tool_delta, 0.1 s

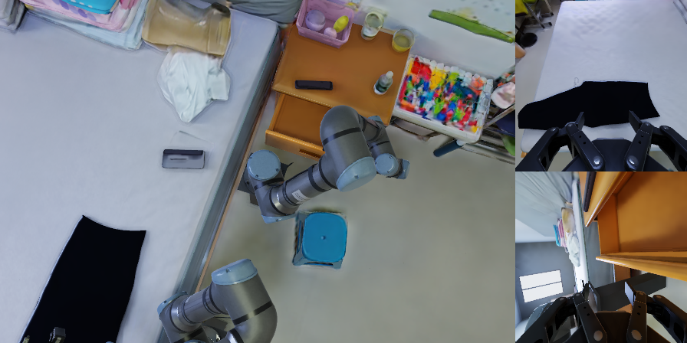R 276 1702 464, -86 39 32, 34 92 -19, 72. L -587 1302 -217, -45 88 16, 34 0 94, 88. Camera 1718, 0 98 22, 100 0 0

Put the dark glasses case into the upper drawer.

R542464497475473463499
